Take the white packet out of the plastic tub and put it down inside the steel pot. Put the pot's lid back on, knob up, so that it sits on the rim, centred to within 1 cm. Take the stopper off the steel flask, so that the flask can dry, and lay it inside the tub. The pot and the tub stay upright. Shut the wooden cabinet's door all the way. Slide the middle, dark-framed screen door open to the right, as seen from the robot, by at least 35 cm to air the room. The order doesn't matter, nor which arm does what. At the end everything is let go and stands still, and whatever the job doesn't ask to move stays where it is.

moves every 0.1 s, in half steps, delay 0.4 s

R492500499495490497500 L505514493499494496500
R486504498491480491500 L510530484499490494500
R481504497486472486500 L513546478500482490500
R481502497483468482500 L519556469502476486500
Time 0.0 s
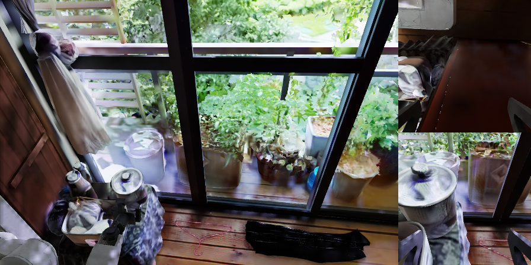C542 R399790446515533593599499484089e368785290 L246723403500600498401500511089e163659334

R478500500485466482500 L519564465502472486500
R478498502485466482500 L521568464502470486500
R480500499483466482500 L520568462499470484500
R480498501485464482500 L522568462499472484500
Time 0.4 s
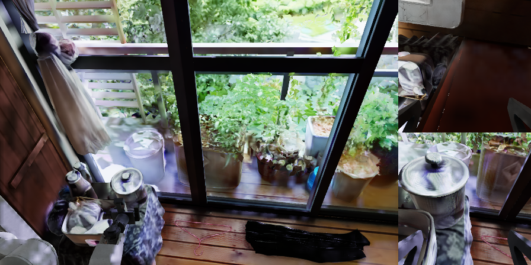C542 R395792446504540592600494499089e377784290 L248730401507600499400507501089e163661331

R482498501485466480500 L521566466501472484500
R482500501485466480500 L525564470501472482500
R480500501485466482500 L529554481501472480500
R484498503485466482500 L535548492503474479500
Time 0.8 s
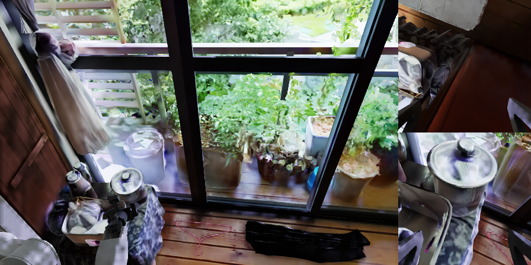C542 R388792445486550585596486524089e397782292 L252745395519598503404519479089e165663322

R486500502485466482500 L540538512507476479500
R488502504487466480500 L548530521508478476500
R488504504487468480500 L552522534512480476494
R489504506485468482500 L553520538512480476494e479518582
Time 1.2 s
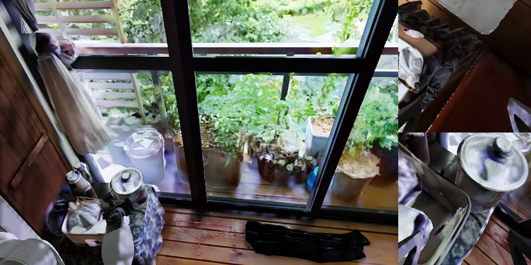C542 R382792445471561574585481549089e417778300 L257757392531594512414533460089e166665318

R491502508487470482500 L553516540512482476495e479516595
R495502509489472482500 L555522538510480474500e480526601
R495502509489472484500 L555526530508480472500
R495504509488472486500 L555522530508482474500
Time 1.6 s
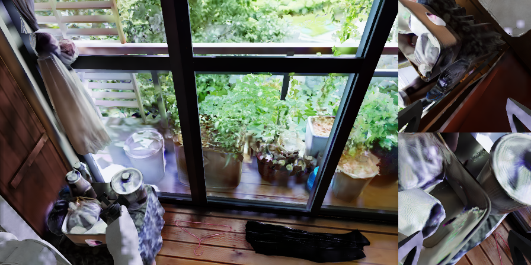C542 R375793444461572557568480571089e434771312 L266762398543587526429550450085e163670326

R496504511490474485500 L549518529509484478495e492552588
R494504513492474485500 L548516531509486478495e496550590
R492504511492472485495 L542518520505486479500e501548579
R492506511490474485495 L534524511501486484500e503548566
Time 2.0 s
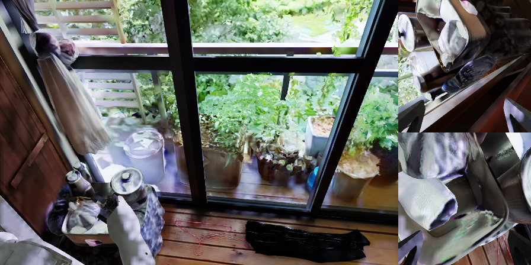C542 R371796443457581540548483586089e444764326 L276765408552575542447566447082e159677342

R492506513490472485495 L524516496499496492500
R490506514490472485500 L512510488
R486506514490470485500 L503504491
R482506515490468485500 L503502491
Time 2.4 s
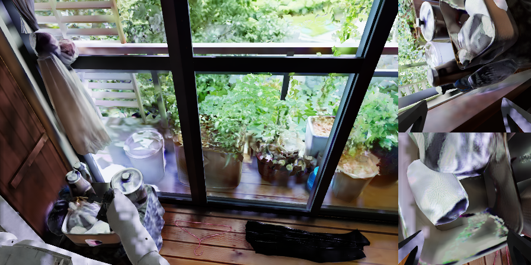C542 R366798442457587523529488595086e448760339 L283767416555563554462577448076e158685355

R478506514488466486500 L503500491
R476504516488466486500 L503502491
R477506518488466486494 L501502496
R474506516488466486494 L501500496
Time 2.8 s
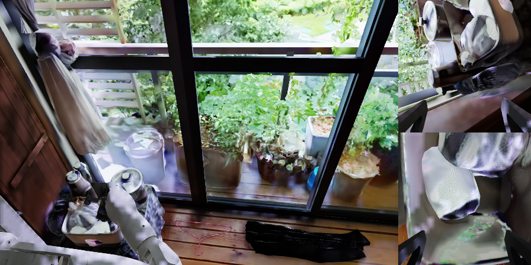C542 R363801442463593505506497600083e449757353 L284768416556562555465578448076e159689360

R478506514490472487500 Le501492508
R480504511492476489500e486472567 Le502492510
R491502509497488494500e499474543 L499504496
R502496510e504482522 L499506494
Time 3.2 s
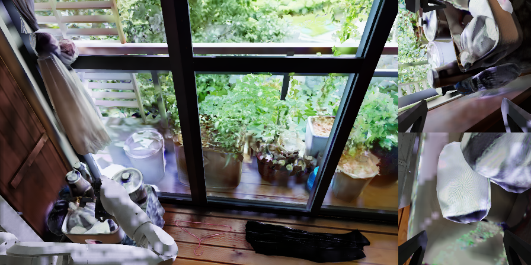C542 R359804442474596486481509598079e444756368 L285768416556562555464578448076e159688360

R508492513 L501496504
R507500503 L501494508
R506502501
R506502501
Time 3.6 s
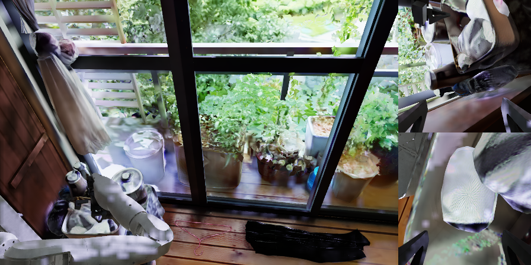C542 R354806442482596478468516594077e441754378 L285769414556563553464577447076e159688361

R506502501
R504502499
hold
hold
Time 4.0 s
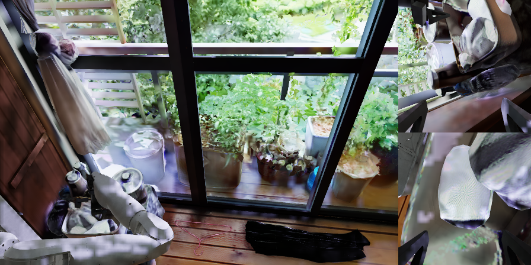C542 R354805443482596479468515594077e441753379 L285768415557563554464577448076e159688361

hold
R496514501
R494526499
R487548494498502500500e495500507
R482566487e493504505
R481572483498502498500
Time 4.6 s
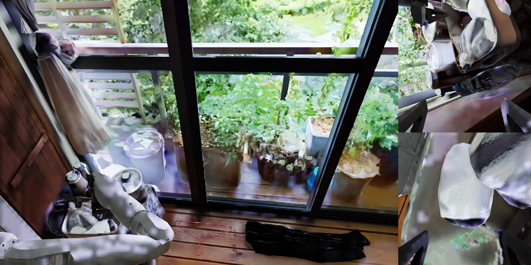C542 R355805443482596479469515594077e441753379 L285768415556563554464577447076e159688361

R482566489
R479570481
R480576475
R480566477
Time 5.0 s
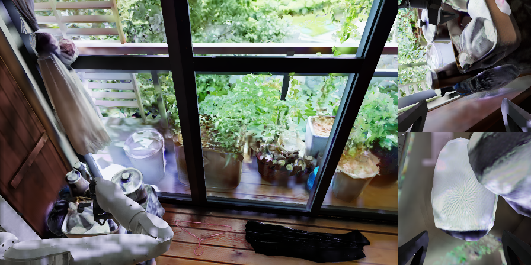C542 R354816442482596479470515594077e441754378 L285768415556563554464577447076e159688361

R483554482
R486536490
R489526496
R491512495500498500460
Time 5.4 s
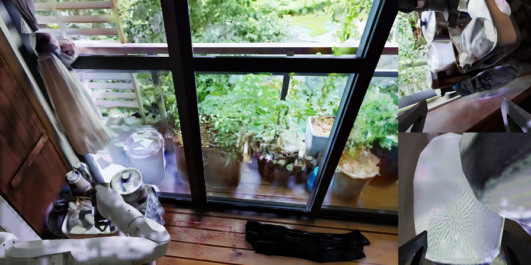C542 R352829440482596479471515595077e437759376 L285768415556563554464577447076e159688361

R493506497500498500460
R494502499500500500460
R494502499500500500460
R494502499500500500460
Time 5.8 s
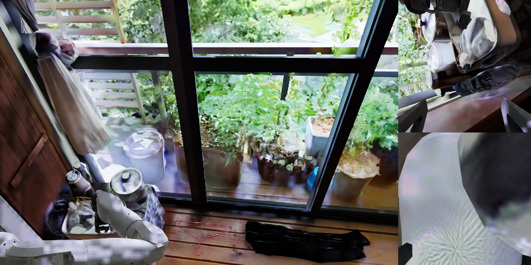C542 R350835438482596479471515595070e435761375 L285768415556563554464577447076e159688361

R494502499
R496502499
hold
hold
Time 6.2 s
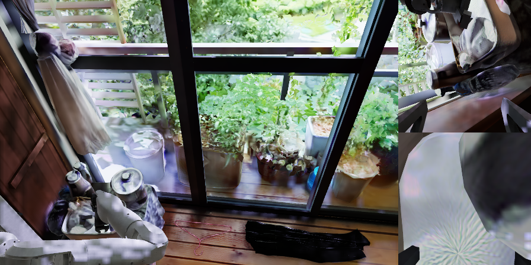C542 R350835438482596479471515594063e435761375 L285768415556563554464577447076e159688361

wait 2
R500496502 L508504509501496496500
R501492506 L517506518504492489500
R504478512 L532508525507488483500
R505466515 L537516528509484482500
R509448521 L544516531511484480500
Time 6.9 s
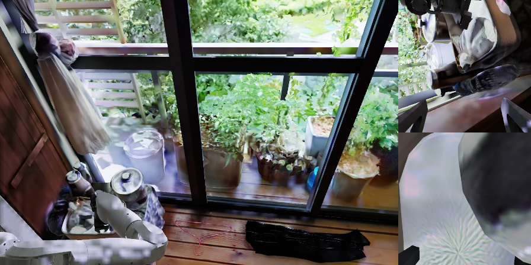C542 R350835438482596479471515594063e435761375 L285768415556562554465577447076e159689362

R513432528 L548516531509484478500
R515412532 L546518531509484480500
R521404531 L546518531509484480500
R518392525 L546518531509484478500
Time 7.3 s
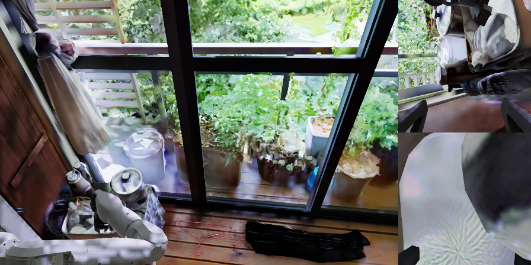C542 R350834438483596478470517594063e435761376 L290769422556552564479584451076e161699368

R516386522e536438533 L546518531509484478500
R519380519e540428534 L546516533511484478500
R526372522 L546518533509484478500
R547388525504508501490 L550520532505484479500e552598506
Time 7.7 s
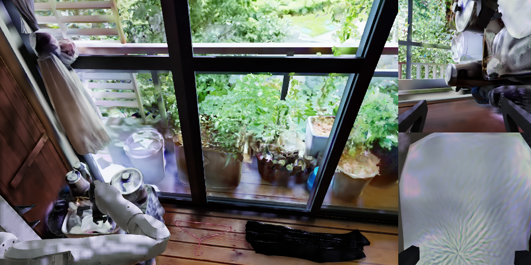C542 R351819443483596478470516594063e438755380 L298772429554538575498590456076e166716377

R561412525506514501490 L552520534503484479500e555598499
R592446520506520501490e565434465 L556522534498484476500e562598498
R612466516504524501490e571434450 L562528535494486475500
R631474519506528499490 L567520538489488471500
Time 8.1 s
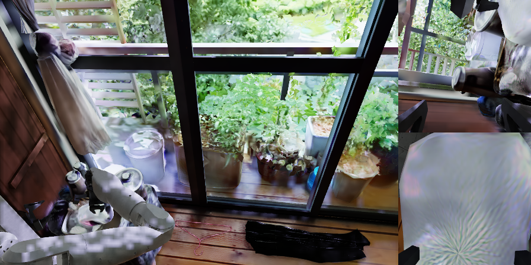C542 R354797445482596478471516594063e445745384 L305774437549524584517592464076e174733382

R636470527508528501490 L569514539485490472500
R629476524508528501490 L571512541481492471500
R628486516504528501490 L574512543481494471500e579578487
R626488512505528503490 L574514543479492471500e582578483
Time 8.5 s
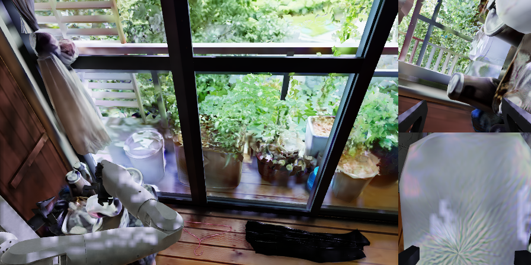C542 R370789449478596484483512598063e455735378 L315778445542519589535587465076e186751383

R626484516507528503490 L575522537477492471500
R622482517506526501490 L578524534477494469500
R612484514504524501490 L574514543479492471500
R585484511504520501490 L572512547479492471500
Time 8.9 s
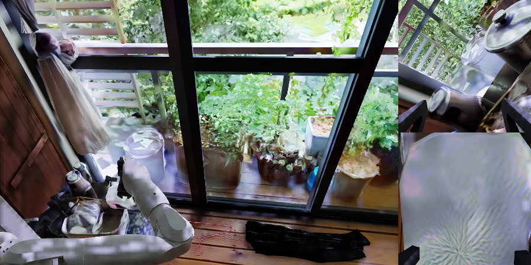C542 R394784455474597496502505600063e464727366 L328779456540521589553574459076e200765384

R566484508504514501490 L578512544479492469500
R533490501500506502490 L578514542479492469500e601546488
R512492498 L578514542479492469500e603542487
R502490500 L580516542477492469500
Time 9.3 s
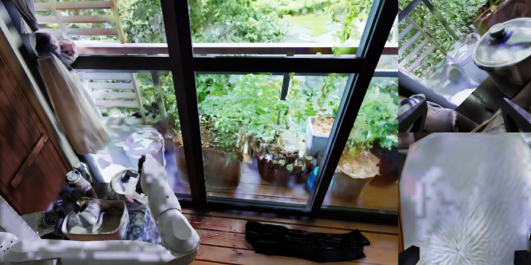C542 R416783459473596505520501598063e469722356 L341784465539527588569554452076e217776383

R500488500 L580516544477494471500
R500490500 L576508544481494471500
R498492500 L572506543481492473500
R500494500 L558502535486494478500
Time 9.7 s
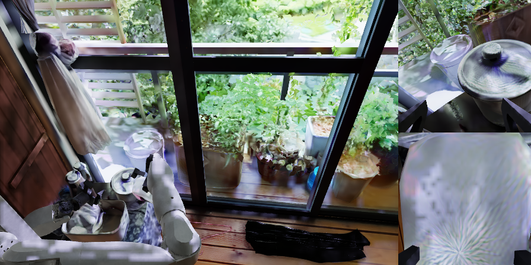C542 R423782460474596507525500597063e470720354 L353786474540531587580534451076e233784382

R502496500 L549500527489496482500
L527498514494498491500
L509494507
L502496502
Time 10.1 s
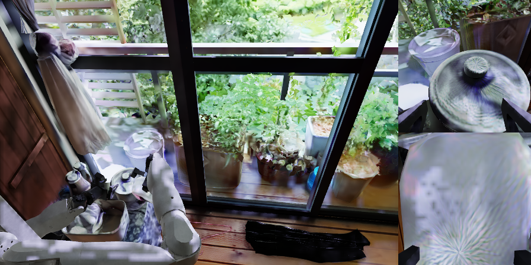C542 R422782460473596507524500597063e470720354 L368791483542537583588508452076e252788382

hold
L500496502
hold
hold
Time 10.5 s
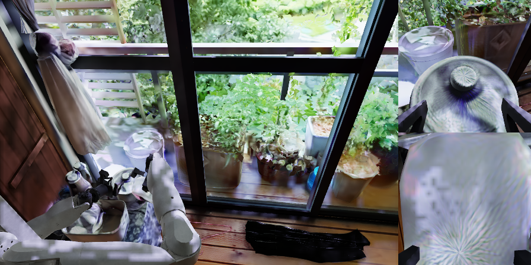C542 R422781460473596507524500597063e470720354 L373791485543538582588500453076e259789382

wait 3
L506504509
L509510519
L517514532
L524516537
L526514538
L524512539
